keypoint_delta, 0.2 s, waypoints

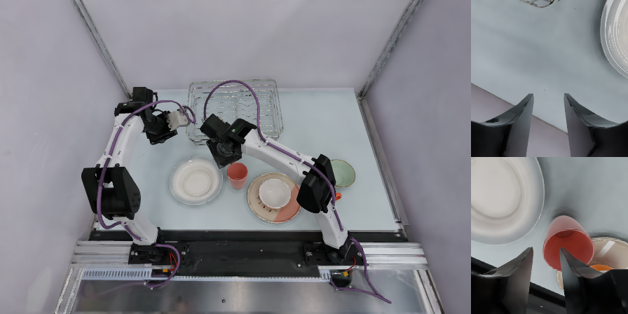R -54 799 461, -22 91 36, 87 2 49, 33. L -293 779 568, 23 89 39, 33 30 -90, 37. Camera 955, -2 86 52, 100 2 0

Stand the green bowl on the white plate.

R516488498511507494520503496 L500500500502501496499499504
